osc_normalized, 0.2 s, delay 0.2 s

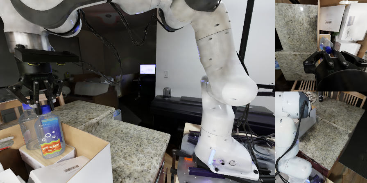R 528 367 341, 0 -1 -100, -1 100 -1, 30. Camera 108 537 478, 43 -87 -24, -90 -44 -2

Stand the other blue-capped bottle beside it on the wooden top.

[-0.001, -0.002, 0.003, 0.000, 0.000, 0.000, 0.99]
